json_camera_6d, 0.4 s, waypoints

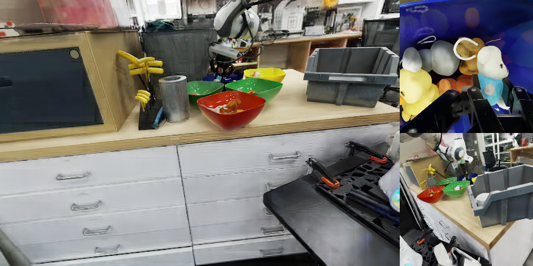R 97 -271 986, -18 78 60, -89 -39 24, 30. Camera 309, -8 -88 -48
{"arm": {"position": [0.097, -0.271, 0.986], "rotation": [-0.418, 0.489, -0.766, -0.890, -0.389, 0.237], "gripper": 0.030}}

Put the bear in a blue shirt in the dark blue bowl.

{"arm": {"position": [0.093, -0.270, 0.991], "rotation": [-0.439, 0.502, -0.745, -0.882, -0.399, 0.251], "gripper": 0.047}}
